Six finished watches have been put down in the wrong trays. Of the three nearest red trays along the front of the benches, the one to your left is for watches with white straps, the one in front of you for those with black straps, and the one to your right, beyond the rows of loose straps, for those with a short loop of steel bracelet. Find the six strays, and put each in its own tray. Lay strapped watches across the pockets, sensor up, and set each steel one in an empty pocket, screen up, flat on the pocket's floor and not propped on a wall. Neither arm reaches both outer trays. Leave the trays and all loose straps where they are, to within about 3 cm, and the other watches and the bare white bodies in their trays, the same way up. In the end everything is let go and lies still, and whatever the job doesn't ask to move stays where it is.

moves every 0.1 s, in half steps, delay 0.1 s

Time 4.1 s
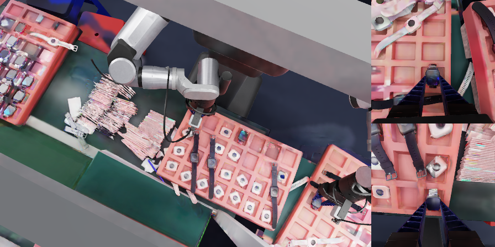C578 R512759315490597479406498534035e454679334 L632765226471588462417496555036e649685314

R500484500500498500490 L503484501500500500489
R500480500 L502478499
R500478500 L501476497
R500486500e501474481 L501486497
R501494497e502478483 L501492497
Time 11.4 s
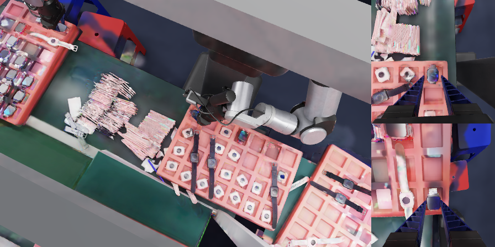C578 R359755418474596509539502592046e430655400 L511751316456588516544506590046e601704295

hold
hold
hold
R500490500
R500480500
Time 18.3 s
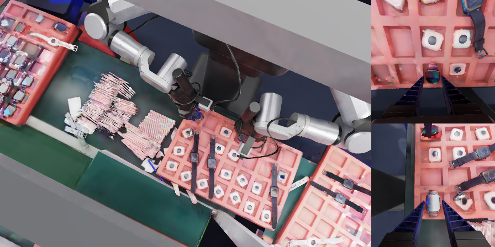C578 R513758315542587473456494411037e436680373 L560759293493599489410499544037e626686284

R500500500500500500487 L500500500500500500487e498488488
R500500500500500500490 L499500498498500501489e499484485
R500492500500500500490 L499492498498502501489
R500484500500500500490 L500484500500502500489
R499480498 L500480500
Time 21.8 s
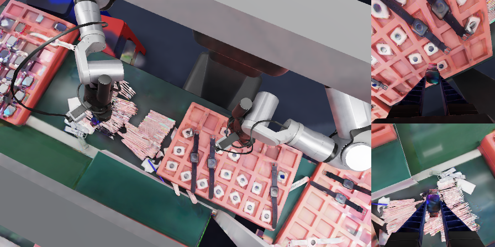C578 R408738309461587470439500579035e430661392 L545743291490599494450500586036e609670268

R405502577500544500490 L456494511500538500490
R407500580501542502490 L454496516500538500490
R413500582501540502490 L453498519499536498490e440486490
R414500585500540500490e506492524 L452498521499536498490e436484492
R416500589500538500490e506496524 L453500526499538498490
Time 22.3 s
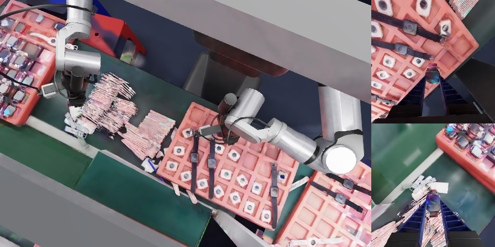C578 R385738330452587486473500596035e430656399 L533742295489599498483500599036e595670267

R417502591500538500490 L453500530499538498490
R421500593501536502490 L451500536499536498490
R422498595501536502490 L450502538499536498490
R427500597502534499490 L454508541496536497490
R428500598500532500490 L457514542496534497490
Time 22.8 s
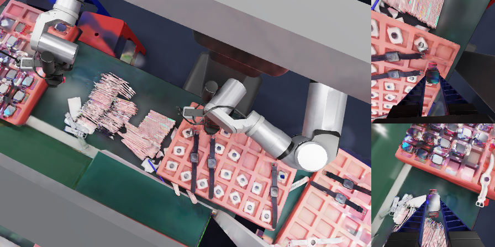C578 R365738353451587502505500600035e431655402 L520742306490599502519500598036e578670269

R429498600501532502490 L465520535495530498490
R431498604503532501490 L469526531493526499490
R437506598501528502490 L476532527492522502490
R443514595499528503490 L482534521492518502490
R458532578498524501490 L492534511495510498490e477500512
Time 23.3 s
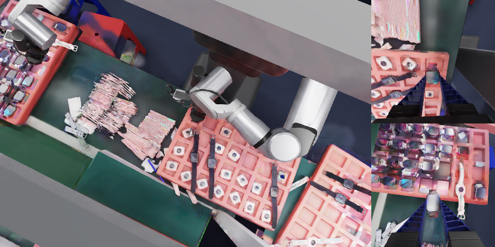C578 R349739379452586516531500595035e431657401 L512749315490599500541504591036e566673274

R468544558498520501490 L496532505497506499490
R481546533498512501490 L497528495
R490542515 L501526497
R495536503 L503524496
R499534503 L503522496
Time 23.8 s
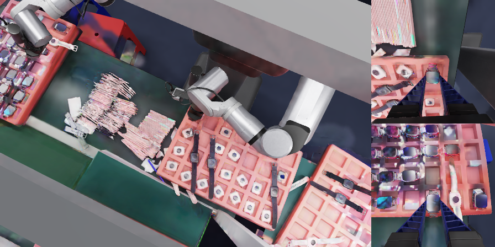C578 R344750387454587519540501592035e431664396 L512755317490599500544505590036e564675276

R500524500 L502518495
R500518500 L502516495
R497508499500500500514 L502510495497500499514
R497502499500500500513 L502506495497500499512
R497500499500500500509 L501504493498500501508
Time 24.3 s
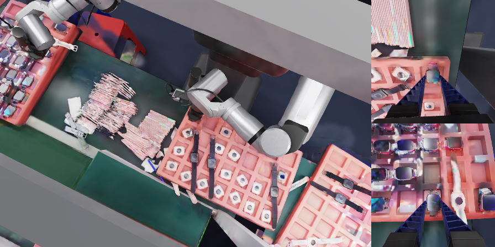C578 R344754387454587519540501592047e432667393 L511758317490599500544505590047e564676277

L501504493
L503502494
L503502494
R500490500 L500492496
R500480500 L501482497
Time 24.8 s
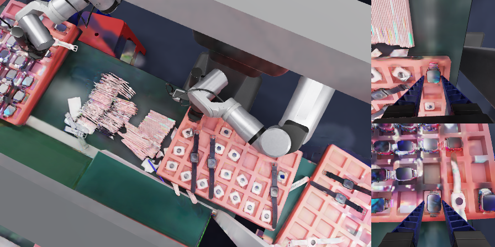C578 R344754386454587519540501592047e432667394 L512758316490599499544506589047e564675277

R499466503 L500466500
R501460502 L499458498
R499474503 L497472499
R501492502 L499490498
hold
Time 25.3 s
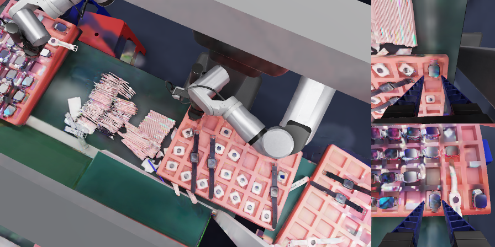C578 R344747386453587519540501592047e431663397 L512751316490599499544506589047e564672275

hold
R500500504
R500500504
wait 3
R509488491501488497500 L504490486504492495500
R516478480503476496500 L511480474510484490500
R529474461501462497500 L519478444504472491500
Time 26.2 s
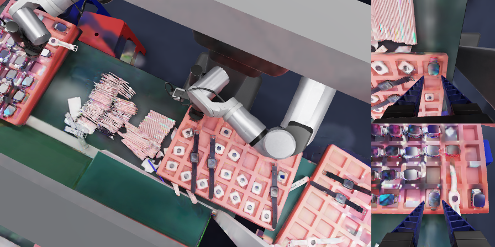C578 R345746385454587517535500594047e432661399 L513750315493600501541502591047e565671274

R540478448499454494500 L530480425498462492500
R552488440501448493500 L540488414498458492500
R557496433500444496500 L546496409500456491500
R565502431500444496500 L553500405500452491500
R566502432502444495500 L554502407500452491500
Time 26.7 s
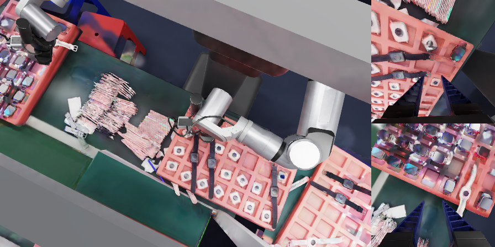C578 R359742369456589494486500599047e434652410 L524746292501600500501500600047e579667268

R570500432502444495500 L558502409502454492500
R570500432500444496500 L560502410501452493500
R575500434501444497500 L564502413502450495500
R576500436501444497500 L564502417503452496500
R583500434501444497500e504504507 L569502417503452496500
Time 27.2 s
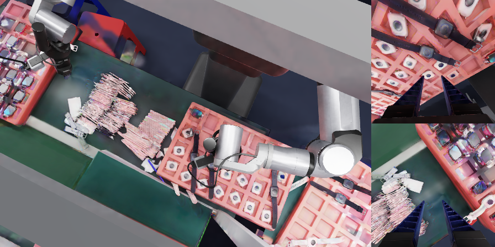C578 R378742352468591475438500578047e436649413 L540746268507600503459500591047e596664265

R584500436501446497500e503506505 L573502421503452496500
R593500436501444497500 L577502424501452497500
R594498438500444500500 L579502427501452497500
R599500439498444501500 L583504432502452499500
R603500442497444499500 L587504434500452500500
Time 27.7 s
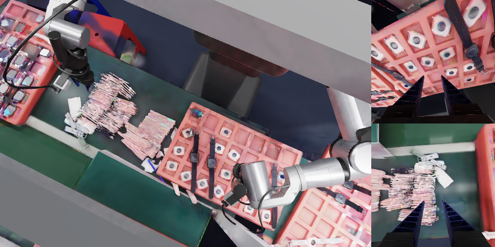C578 R401743337484592464408499538047e436649413 L560746249506600508424500565047e611660266

R606498444497444499500 L593502440500452500492
R609498445496446500500 L593502445500452500492e554500520
R613498452496448500500 L598502449497452499495e554502523
R615498456495448498500 L600504454497452499500
R615498460495448498500e495528487 L603502460498452501500
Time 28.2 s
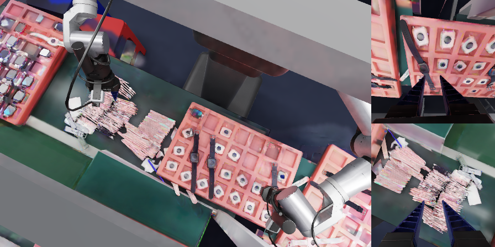C578 R429742324504591458401500489047e434651410 L585746235502600508404500527039e625657270

R617498464493450499500e497536486 L606502465496452500500
R619496467491454496500 L609504470495450498500
R621498471491456496500 L608504477496452500500
R619498476491456496500 L611502483493452499500
R624496480490456494500 L613502486492452498500
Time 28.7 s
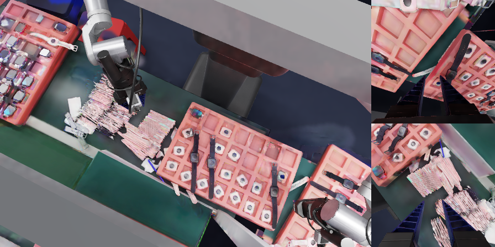C578 R459743317524588458414500449047e434659406 L612746228499600504402500483039e637653277

R621496484489460492500 L611504494494454497500e538490532
R623496488491460491500 L612504496493452495500e533492532
R621498491491462491500 L612508500493452495500
R621496493490464490500 L612512505493452495500
R621500500491466487500 L608526510492454493500
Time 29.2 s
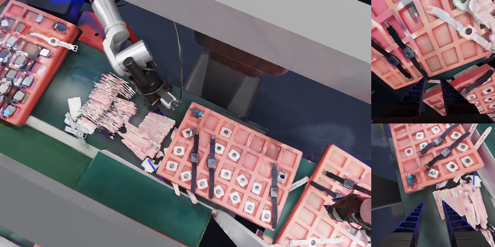C578 R490743315544582463436500423047e436672400 L640747227502600497418500442039e646650284

R617502502491466487500 L602538512491456491500
R596520505490472490500 L581548515493460492500
R577534504486478492500 L565552515493466492500
R546538505489488497500 L538546511495480496500
R523534505493494499500 L526538511497490499500
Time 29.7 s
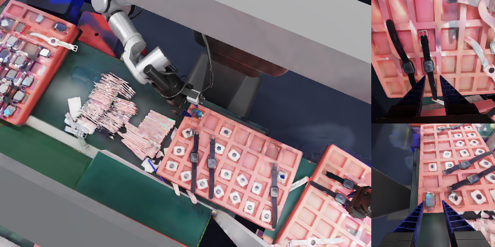C578 R511747316558575467454496411047e441683395 L657757228509599491440498420039e648651288

R510518501 L514522504
R504506500 L505508504
hold
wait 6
R500506500 L503508501500494500500
R501514502 L503516501502488499500
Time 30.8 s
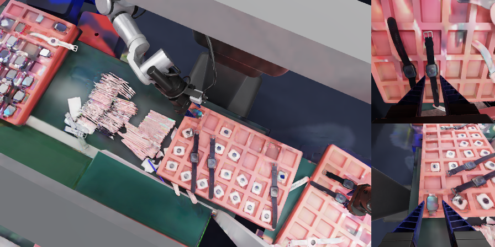C578 R513751316558574466456494410047e443686396 L659761229509599490444497417039e648655288

R501518502 L501518502502486499500
R502518504 L500516500500486500500
R502518504 L500516500500492500500
R500518504 L500518500
R500518504 L502516499
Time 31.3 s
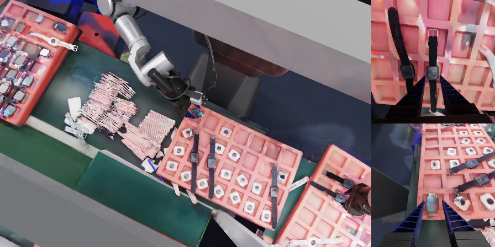C578 R513755316558574466456493410047e444687396 L659765229510599492452498413039e647658287

R500518504 L502516499
R501516502 L500516500
R501514502 L500514500
R501508502500500500477 L502508499500500500485
R499502503500500500477 L502502499500500500485
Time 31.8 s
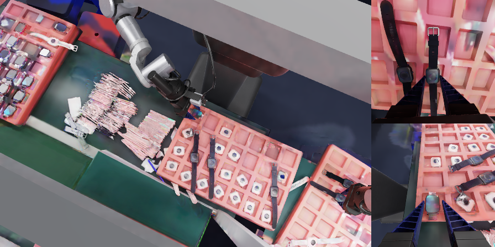C578 R513758316558574466456493410037e445688396 L660769229510599492452498412037e646661287

R499500503502500499487 L500500500500500500488
R499500503502500499489 L498500501500502500488
R499494503500500500489 L498492501500502500488
R498486501500500500489 L501484502
R500480500 L502480499
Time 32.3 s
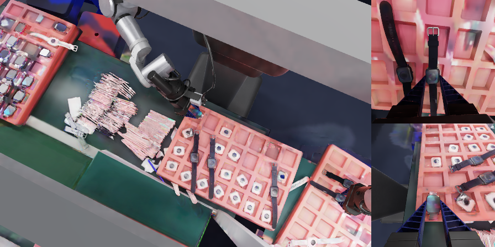C578 R513757316559574466456494410036e445688397 L660767229510599492451498413037e646660287

R500478500 L500480500
R500486500 L497488499
R500494500 L498496501
hold
hold
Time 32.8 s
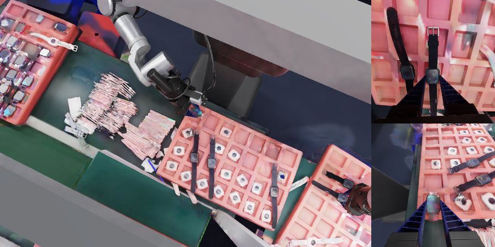C578 R513755316559574466456494410036e443686397 L659765229510599492451498413037e647658287

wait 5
R496482497502504499490
R492462498505506497490
R468448488505518497490
R446446477505532497490
R423446471504542498490 L496484497502502499490
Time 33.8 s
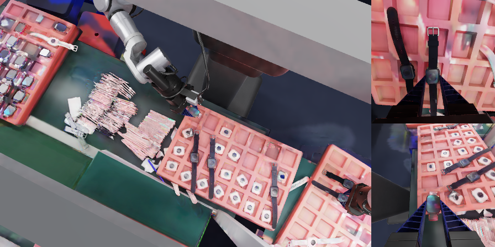C578 R507745314555574462444499417036e441682399 L659765229510599492451498413037e647657287

R408446468500546500490 L492470498502504499490
R395464466498548501490 L479460495501510497490
R391482468498550501490 L470460498501516497490
R384496475500550500490 L458458498501524497490
R382500480500550500490 L453456498501526497490
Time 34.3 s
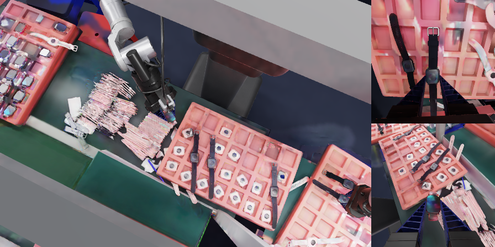C578 R480737305534573441413500450036e440674407 L654755229511599491442499419037e648649288

R377502492500550500490 L442452498501528497490
R381502499500550500490 L437450498499532498490
R379504509501552502490 L427464499497534499490
R381502512500550500490 L421480502499534498490
R381502519500550500490 L415490508500532500490
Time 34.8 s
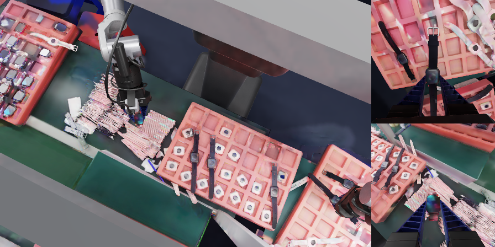C578 R452737305507574433401500490036e444673414 L640745228511599488424500435037e649641288

R378502523501550502490e528524519 L415492508498532501490
R384504529500550500490 L416498514498532501490
R383502532500550500490 L415500515497532499490
R384504538500550500490 L417500518499532498490
R384500538498550501490 L417500523500532500490
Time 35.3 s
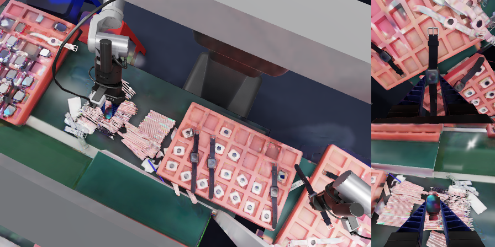C578 R418737313473574438408500540036e449679417 L616744232507598484408500462037e647643286

R388500541500550500490 L420500528498530501490
R390500544500550500490 L422502533498530501490e495528496
R392500548500550500490 L425502538497532499490e494532494
R393500554500550500490 L424502539498532501490
R395498557499550503490 L425500543498532501490
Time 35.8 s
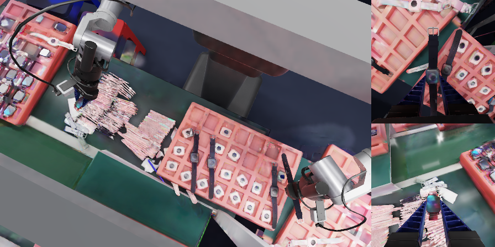C578 R390737325448574456436500577036e450683413 L597744240502598481401500488037e645649284

R398500560501550502490 L428500544497532499490
R403502564500550500490 L432502551500532500490
R403500569498550501490 L433502553498532501490
R408502573500550500490 L437506552497532499490
R409502575500550500490 L439512559500530500490
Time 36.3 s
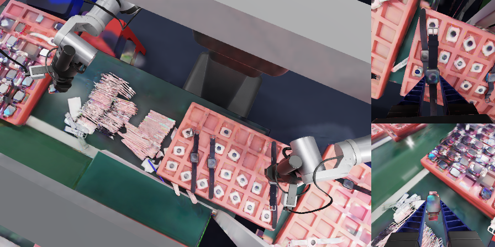C578 R364737343434573484477500597036e446685405 L580744252497598479401500517037e641656281

R411500578500550500490 L446518555498530501490
R413500584500550500490 L453522551498528501490e482548501
R419506585500550500490 L461526546501526502490e486548503
R425514584499550498490 L466528542501522502490
R444534565499544498490 L479530528499514503490
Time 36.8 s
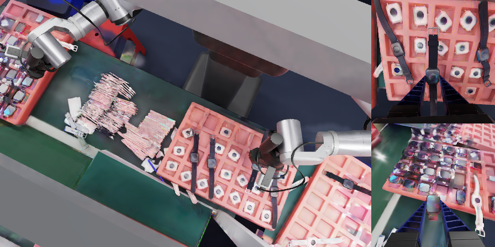C578 R344738362433573512518501598036e440683394 L569749263491597479407500537037e637665280

R461552549500536500490 L488532520501510502490
R481558528499522498490 L496530509500506500490
R494550515499510498490 L497528506
R500540504 L500524504
R504538503 L501522502
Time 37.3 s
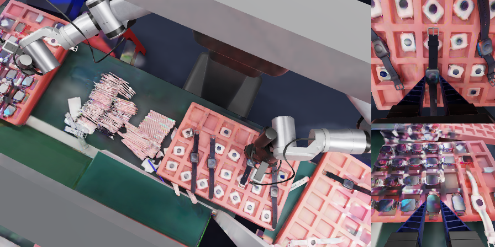C578 R336749371437573526540502592036e436681380 L566757266489597479410498543037e636671281

R501530502 L501518502
R501522502 L501516502
R500510500502500499514 L499510503500502500514
R502504499502500499512 L500504500500502500505
R501502497500500500508
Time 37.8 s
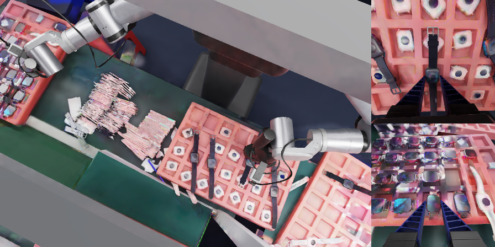C578 R336754371437573526540502592046e437681377 L566759266488597479410498543045e635672282

hold
hold
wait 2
R500492500 L499492503
R500480500 L498480501
R499466503 L499466498500500500506
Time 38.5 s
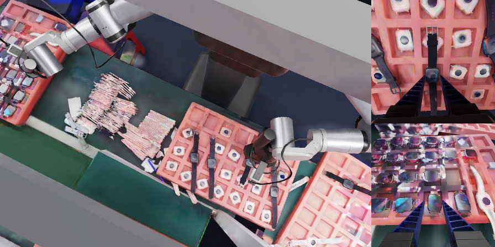C578 R337752370437573526540502592047e437681378 L567758267489597480410498544042e636671282

R498458505 L498456496500500500506
R497472504 L498472496
R499492503 L497490495
R502502504
hold
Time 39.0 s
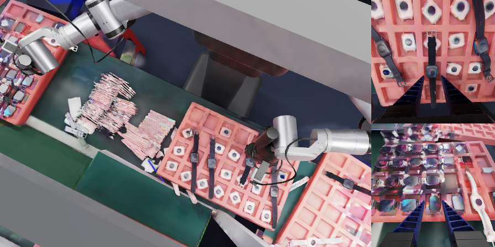C578 R336747371437573526540502592047e436680380 L566753267489597480410498544047e636668280

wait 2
L505488488501488497500
L513478477504478495500
L521472459507468496500
L530472447511458496500
L543478433511452496500
L551486427512448498500
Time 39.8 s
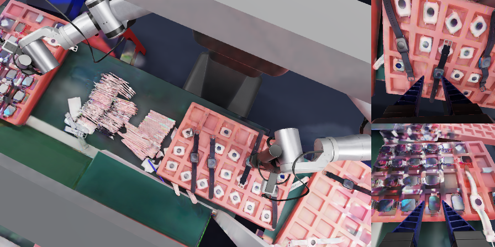C578 R336747371437573526540502592047e436680380 L573747257498599488401499514047e636664279

L563494427513446500500
L567496427512446500500
L583500432512446500500
L592502434511446503500e518498515
L604502443508448502500e522498520
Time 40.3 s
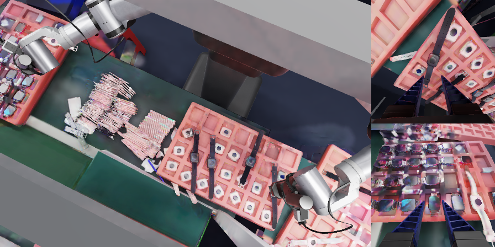C578 R336747371437573526540502592047e436680380 L592746239500600499406499466047e639659280

L609502457508450502500
L613502468505454502492
L615502476504456503492
R506492515500500496500 L618502490503460501495
R515484531500500491500 L620500498499464498500
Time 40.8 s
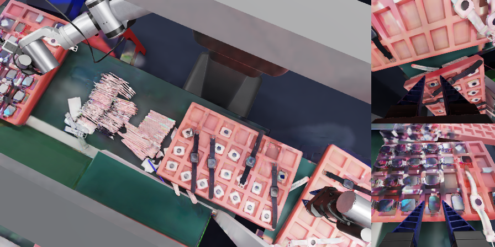C578 R338747371439575526540501592047e437680383 L620746232496600503428500431040e646656286

R519478551498500492500 L617502509498470496500
R523484558495500491500 L618502515500474496500e526484531
R528490572495500487500 L615506524499476494500e525486534
R530492575494500485500 L613508527496476493500
R531496579495500487492 L605530534495484491500
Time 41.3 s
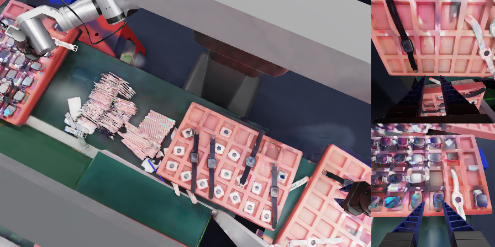C578 R344745385447582523540500592047e438679395 L646747235499600501445500417040e652652293

R530500575493500488492 L602548536494488489500
R525506562494500489495 L581552536495492491500
R520512553495502491500 L566550530493494492500
R514520534497502495500 L541542521494496494500
R505522522497502499500 L525536516
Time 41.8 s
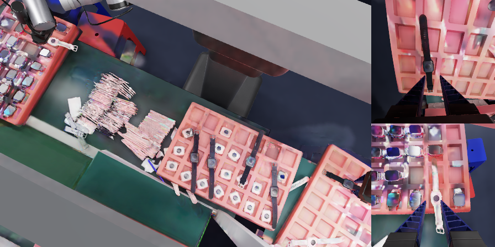C578 R351747402456588519540501592039e441678406 L668758243507600494452498412039e656653299

R502514508 L510520506
R500504504 L505508504
hold
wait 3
R499506498500496500500 L501508502499498498500
R498512496500492500500 L499516503500494500500
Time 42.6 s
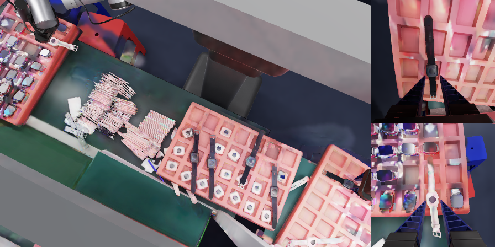C578 R351750403456588517539502592039e442679406 L670761243508599493453498412039e656656300

R501516497500494500500 L497520506501492502500
R502518499502494499500 L497518504500492500500
R502518499 L501516502
R501518497 L499518503
R501518497 L500518500
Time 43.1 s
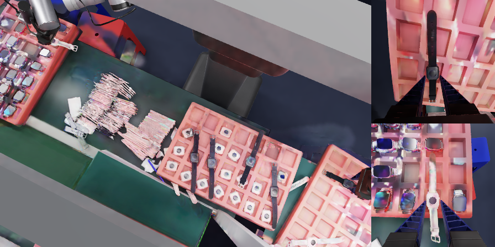C578 R351754402455588516535501594039e442680406 L669765244508600494457498410039e655659300

R502518499 L500518500
R500516500 L500516500
R499512498 L498516501
R501508497500500500485 L498508501500500500485
R501502497500500500485 L500502500500500500485
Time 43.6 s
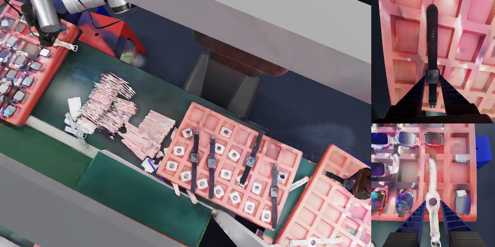C578 R351757402455588516535501594036e442680405 L669769244508600494457498410037e654662299

R500500500500500500489 L500500500500500500488
R500502500500500500489 L500500500500500500488
R502494499500500500489 L500494500500500500488
R502486499 L500486500
R500480500 L500480500
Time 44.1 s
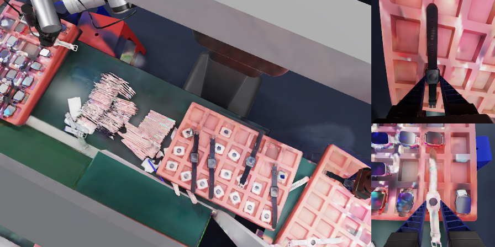C578 R352756402455588516535501594036e442680405 L669768244508600494457498410037e654661300

R498478501 L499478498
R498486501 L499488498
R498494501 L497496499
hold
hold
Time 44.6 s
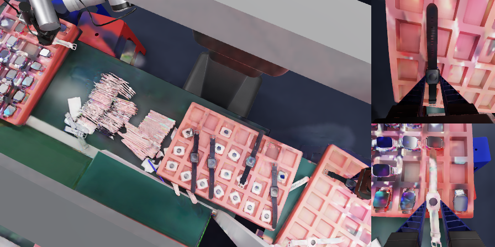C578 R352754402455588516535501594036e443679406 L669765244508600494457498410037e655658300

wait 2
R503478496500498500490
R507456492502494499490
R520440473502478499490
R538438457500466500490
R558458439501458502490
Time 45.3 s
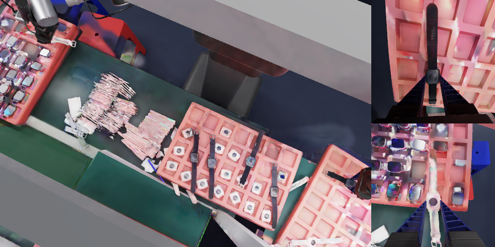C578 R356743397455589510522500598036e446678412 L669765244508600494457498410037e655658300

R575482425501454502490
R583496418500454500490
R583498418500454500490
R585500417500452500490 L496486497502502499490
R586502419500454500490 L491472496502506499490
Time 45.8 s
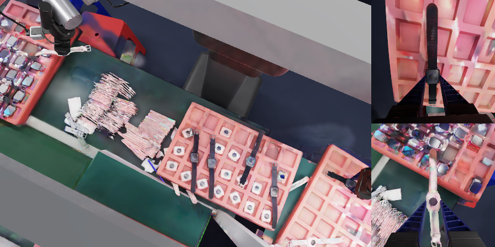C578 R377740376454588490480500598036e455680422 L669764244508600495457499410037e655656300

R586500419500454500490 L479464491500514500490
R587500418500452500490 L471464493502518499490
R588502420500454500490 L460460490501524497490
R589502422500454500490 L452460487501528497490
R591500421500454500490 L442458486499532498490
